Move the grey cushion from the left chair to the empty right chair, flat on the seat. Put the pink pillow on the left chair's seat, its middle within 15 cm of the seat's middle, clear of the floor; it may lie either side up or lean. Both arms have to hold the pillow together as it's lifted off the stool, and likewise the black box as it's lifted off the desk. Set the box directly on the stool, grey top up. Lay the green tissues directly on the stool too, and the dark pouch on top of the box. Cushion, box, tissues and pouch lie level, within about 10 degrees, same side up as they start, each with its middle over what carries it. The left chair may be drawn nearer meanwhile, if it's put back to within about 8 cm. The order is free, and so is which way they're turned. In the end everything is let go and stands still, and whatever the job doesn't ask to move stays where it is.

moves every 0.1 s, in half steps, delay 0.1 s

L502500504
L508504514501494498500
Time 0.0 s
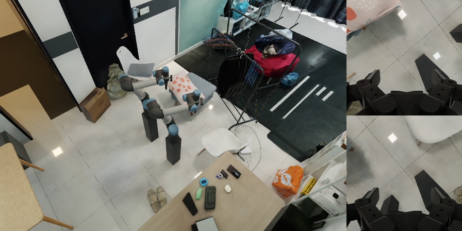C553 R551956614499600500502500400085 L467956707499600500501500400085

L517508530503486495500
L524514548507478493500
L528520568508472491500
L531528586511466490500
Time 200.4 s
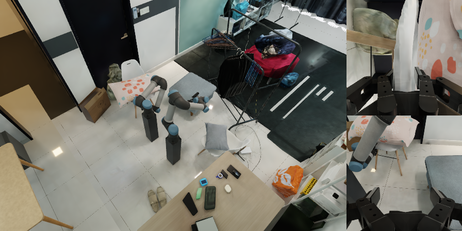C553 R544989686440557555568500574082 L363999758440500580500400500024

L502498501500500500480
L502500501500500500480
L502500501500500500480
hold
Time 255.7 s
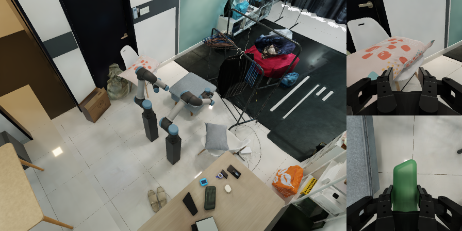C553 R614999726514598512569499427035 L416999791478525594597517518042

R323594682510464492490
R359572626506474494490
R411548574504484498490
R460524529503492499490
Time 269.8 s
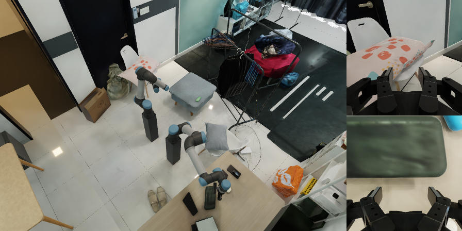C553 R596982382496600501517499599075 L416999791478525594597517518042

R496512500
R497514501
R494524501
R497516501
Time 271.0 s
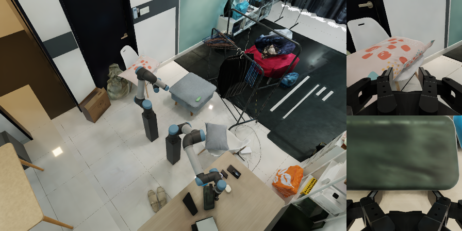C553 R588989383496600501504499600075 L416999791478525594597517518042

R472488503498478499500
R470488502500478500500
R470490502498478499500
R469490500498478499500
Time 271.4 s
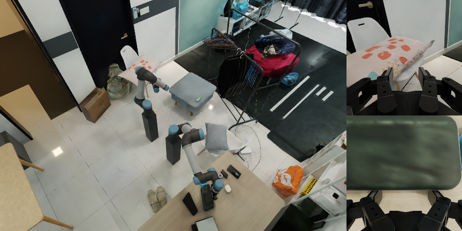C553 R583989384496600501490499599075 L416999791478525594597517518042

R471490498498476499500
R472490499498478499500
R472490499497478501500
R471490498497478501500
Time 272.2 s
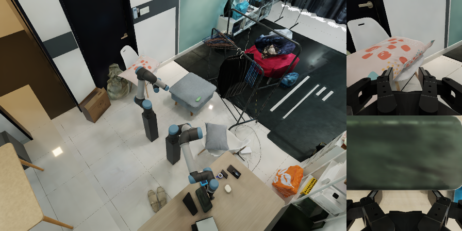C553 R572989383497600499463500593075 L416999791478525594597517518042

R477490495500480500500
R482490495498484499500
R490480496498490499460
R498468499498496499460
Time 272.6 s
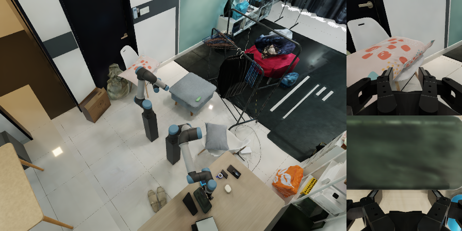C553 R568989382497600499452499588074 L416999791478525594597517518042

R505458503498500499460
R507458504498500499474
R507456504498500499489
R508456503
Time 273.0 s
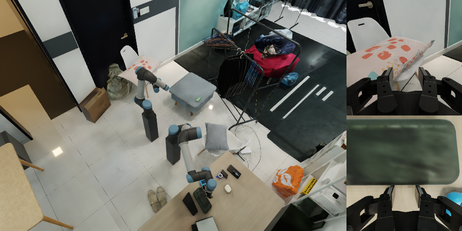C553 R568984382497600499452499588034 L416999791478525594597517518042

R508456505
R510460504
R510472504
R508482503
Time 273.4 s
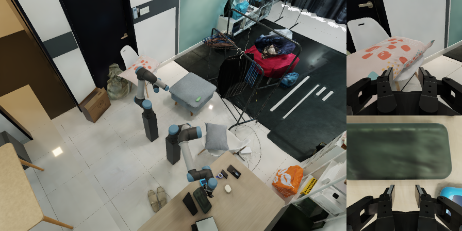C553 R568979383497600499452499588034 L416999791478525594597517518042

R507488504
R505488503
R503492502
R502496501
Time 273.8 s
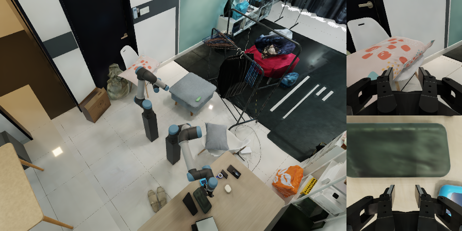C553 R569977383497600498452500588034 L416999791478525594597517518042

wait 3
R501500498
R504500490498508499500
R507500478496520495500
R508504465492532490500
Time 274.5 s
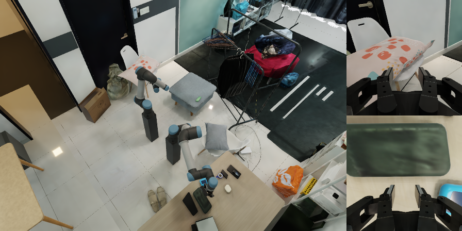C553 R570976382498600497454501589034 L416999791478525594597517518042

R510506454492542486500
R509506444492548483500
R509506437491556480500
R508506432491558477500
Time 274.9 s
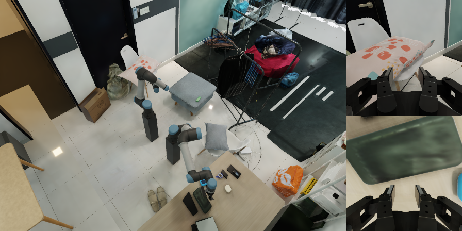C553 R572975374505600492479509597034 L416999791478525594597517518042

R506504428493562474500
R505502425496564473500
R504500427497564472500
R504500427497562472500
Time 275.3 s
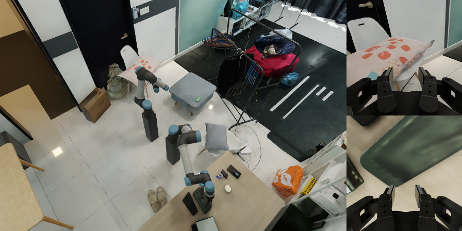C553 R574974362516597483519514597034 L416999791478525594597517518042

R501498432498558470500
R499498435499554471500
R496498443501548472500
R496500450501542477500
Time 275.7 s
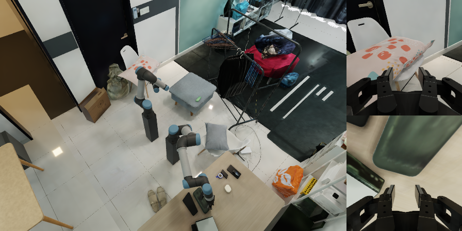C553 R576971351526593473554509584034 L416999791478525594597517518042

R495502459503534481500
R494504468502526485500
R493508477502516489500
R494510487500508496500
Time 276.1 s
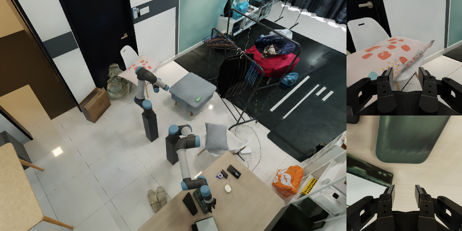C553 R576970345531590468570501572034 L416999791478525594597517518042

R493514493
R493514496
R493514496
R493512496
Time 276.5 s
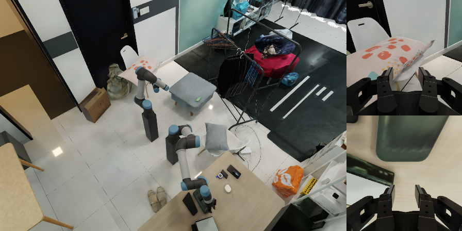C553 R576970344532589468571500570034 L416999791478525594597517518042

R495508497
R497504498
hold
hold
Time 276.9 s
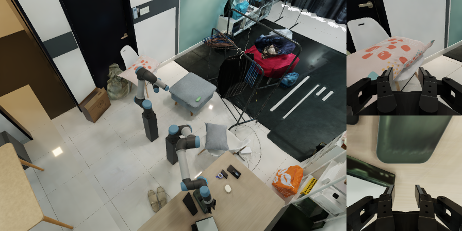C553 R575971343532589468571500570034 L416999791478525594597517518042

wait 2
R500512500
R500524500
R501534503
R501534503
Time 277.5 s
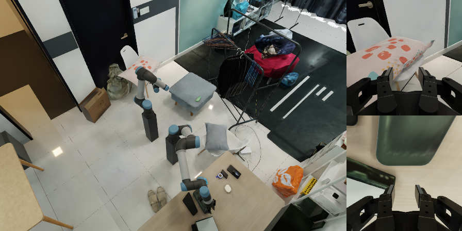C553 R575973343532589468571500570034 L416999791478525594597517518042

R501536503
R501534503
R501526503
R501526503
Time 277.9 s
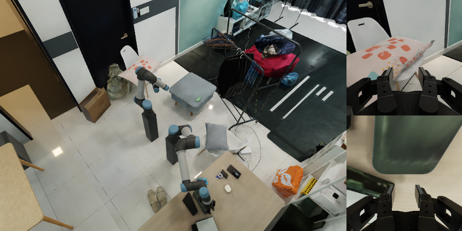C553 R575980344532589468571500570034 L416999791478525594597517518042

R499530502
R500538504
R495524508
R491512514502498501500
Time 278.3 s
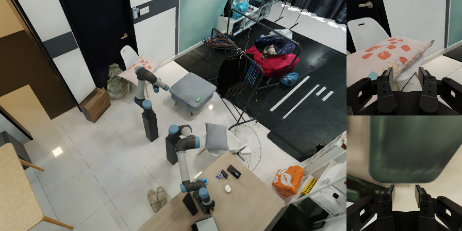C553 R575984344532589468571500570034 L416999791478525594597517518042

R486502522506498506500
R486498529509496508500
R486496534511496512500
R492494531511496509500
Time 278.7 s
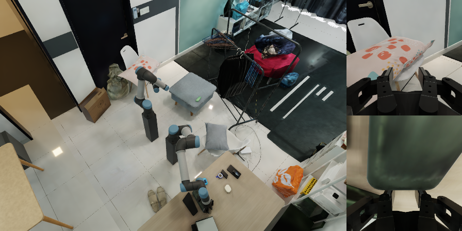C553 R572986347529592472570500571034 L416999791478525594597517518042

R492492531510496511500
R491490532508496510500
R490488534508496510500
R492490531506496509500
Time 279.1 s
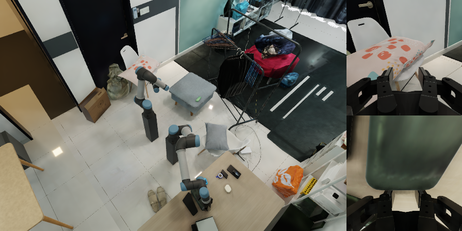C553 R570987352523595478569500572034 L416999791478525594597517518042

R495490530507496507500
R495490535506494506500
R494490536506496506500
R494490532504496505500
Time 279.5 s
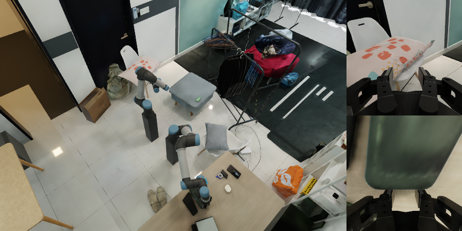C553 R568987357519597483568499574034 L416999791478525594597517518042

R494490532504496505500
R493492533504494505500
R491492537505496508500
R492492531504496505500
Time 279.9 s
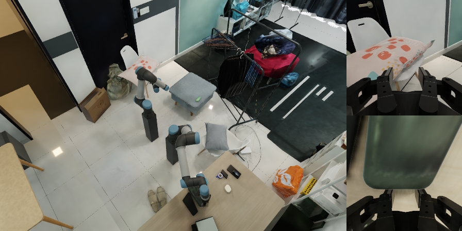C553 R566987362516598486566500575034 L416999791478525594597517518042

R494492532504496505500
R493492533504496505500
R489492536505496508500
R492492531504496505500
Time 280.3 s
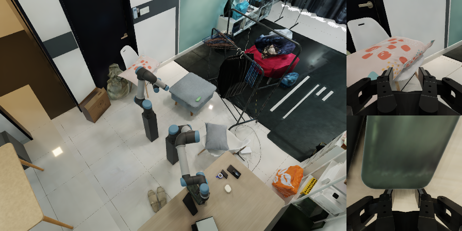C553 R563987367513599489565500576034 L416999791478525594597517518042

R494492532504496505500
R493492533502496504500
R491492537502496504500
R492492531
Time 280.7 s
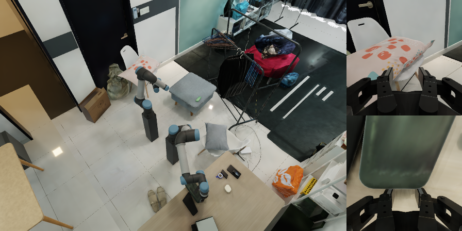C553 R561987372510599492563500578034 L416999791478525594597517518042

R492490531502496501500
R490490531
R487492535500494500500
R489492529
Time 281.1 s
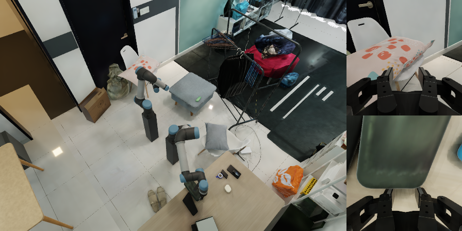C553 R560987377510599493561499579034 L416999791478525594597517518042

R492492523
R493490519
R497480512498498499528
R500468504498498499528
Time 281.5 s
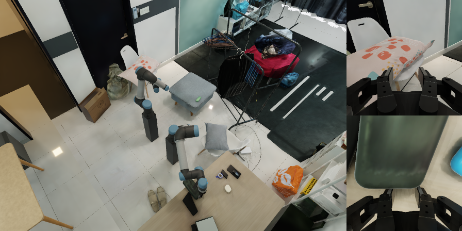C553 R558986381510599493560499580034 L416999791478525594597517518042

R504460500500498500527
R504458500500500500515
R506456499
R507458500
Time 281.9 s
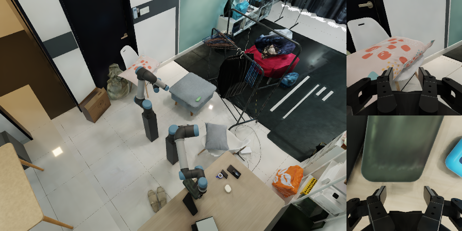C553 R558981381510599494560499580062 L416999791478525594597517518042

R507458500
R508470503
R508480503
R507488504
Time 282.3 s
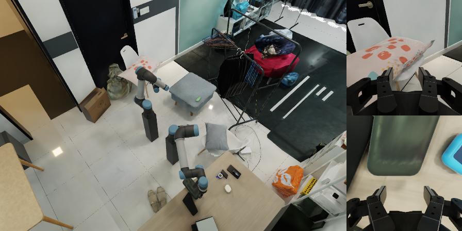C553 R558977380510599493560499580062 L416999791478525594597517518042

R505490503
R505490503
R505490503
R505492503
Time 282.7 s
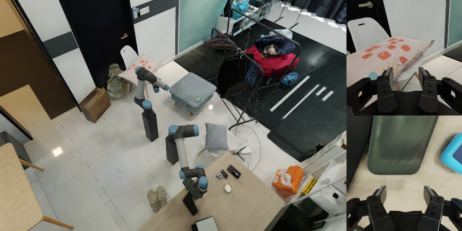C553 R559976380510599493560499580062 L416999791478525594597517518042

R503496502
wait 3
R499498502
R491496504498494499500
R481492507495488497500
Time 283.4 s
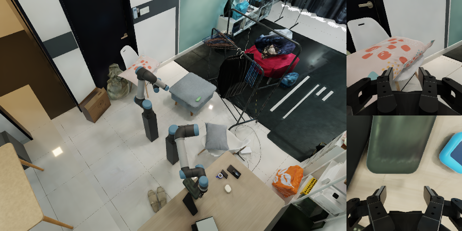C553 R559975381510599493560500580062 L416999791478525594597517518042

R469488511492480495500
R462484516490476494500
R451480521487472494500
R445478527485468493500
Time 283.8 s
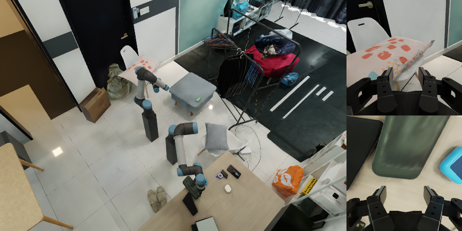C553 R554972383514598489549502587062 L416999791478525594597517518042

R439478532481464493500
R439478537478460493500
R437478543474456496500
R438480549473454497500
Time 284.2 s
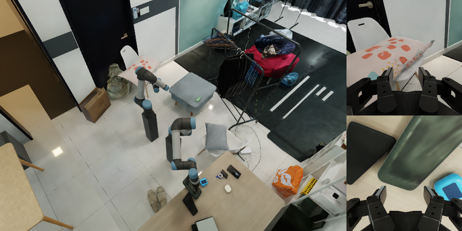C553 R545968390522596482528512595062 L416999791478525594597517518042

R438482553469454500500
R442484558468456501500
R444486562466456502500
R450490563466456505500
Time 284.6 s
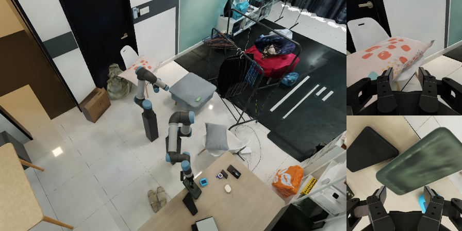C553 R535964400529591471500530595062 L416999791478525594597517518042

R453494563465458506500
R460496562467460510500
R464500560467464510500
R471502557469466511500
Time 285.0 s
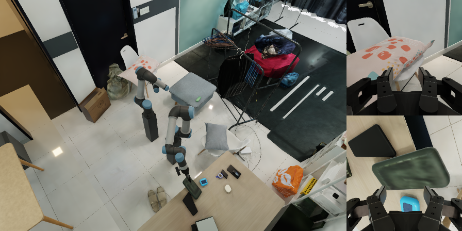C553 R527963413535585460471550581062 L416999791478525594597517518042

R475504551472472511500
R481504545477476509500
R484506537481480507500
R487506527487486506500
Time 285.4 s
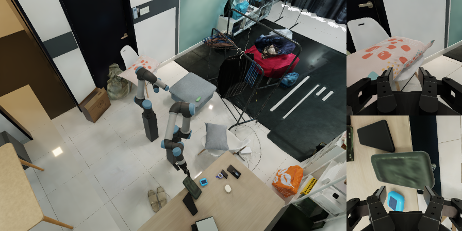C553 R524963420537580453457559568062 L416999791478525594597517518042

R490504515491492506500
R494504506
R496504500
R497504501
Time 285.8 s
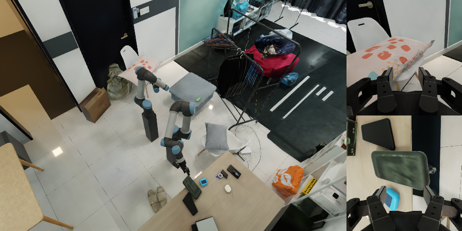C553 R523963423537579451452561563062 L416999791478525594597517518042

R497504501
R497504501
R498504499
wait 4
R498502499499502497500
R495504492496504495500
R490506486492510490500
R487508480486514484500
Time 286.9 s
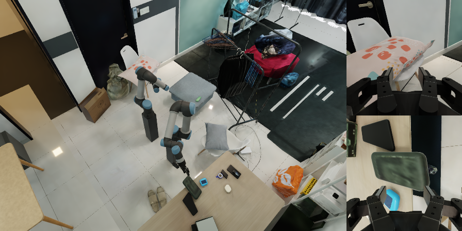C553 R522964422537578449454563563062 L416999791478525594597517518042

R484508480485518479500
R483506482482518477500
R481504488480520475500
R483502496478518474500
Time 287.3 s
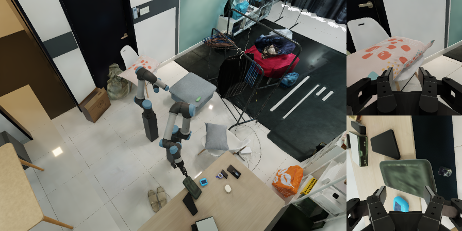C553 R519965419541565436471576559062 L416999791478525594597517518042

R485500505479518473500
R488496511481514474500
R491496518482512477500
R494494520483510478500
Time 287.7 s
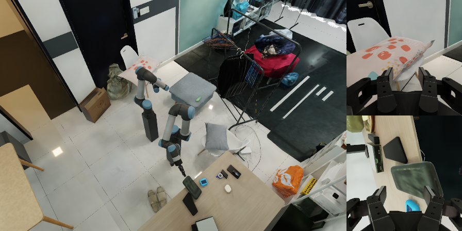C553 R517965420543551425488585551062 L416999791478525594597517518042

R498494522486508481500
R498494518490504486500
R500496512495502492500
R500498504
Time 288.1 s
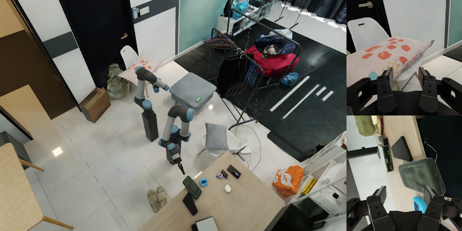C553 R516964424544540420499590544062 L416999791478525594597517518042

hold
hold
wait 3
R499498494496500500500
R496498488492498497500
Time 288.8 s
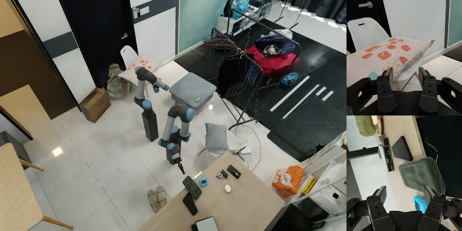C553 R516964424544539419500590544062 L416999791478525594597517518042

R493500481488498497500
R489502476486498496500
R487506475483498496500
R487510475483496496500
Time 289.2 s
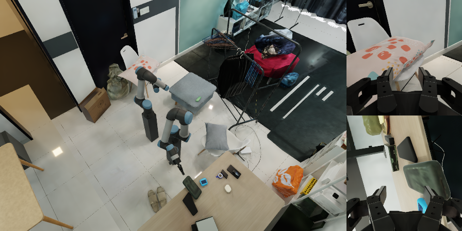C553 R515964420546531417502593536062 L416999791478525594597517518042

R488514478482496495500
R488518481481494497500
R491526487479494496500
R494532494479492499500
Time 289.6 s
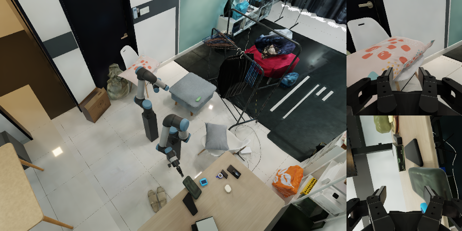C553 R513966417549521416502597526062 L416999791478525594597517518042

R497538501481492497500
R497542508481492500500
R503548514481492500500
R504550519483492501500
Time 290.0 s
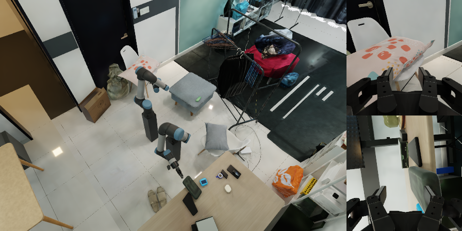C553 R513973418554510416502599513062 L416999791478525594597517518042

R508550521486492500500
R508548524487492501500
R509544523489492502500
R509540520492494502500
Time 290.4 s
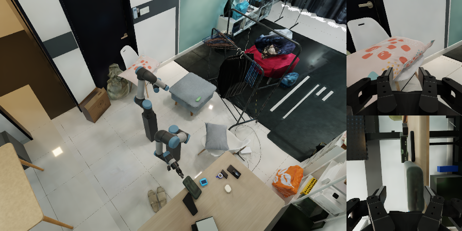C553 R514981422558503418501600504062 L416999791478525594597517518042

R506530516494496501500
R504520509
R501510503
R498504499
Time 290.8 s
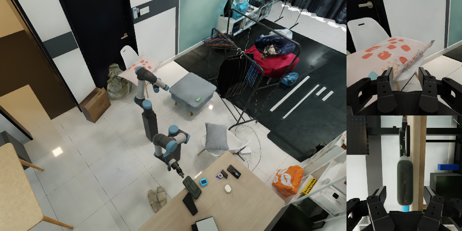C553 R516986425560501420500600500062 L416999791478525594597517518042

hold
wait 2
R508502491
R515502481
R519502477
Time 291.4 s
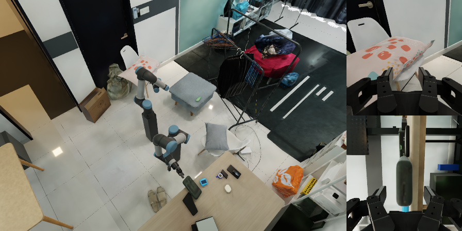C553 R516986424560500420500600500062 L416999791478525594597517518042

R516500479
R516500482
R513500482
R514500485
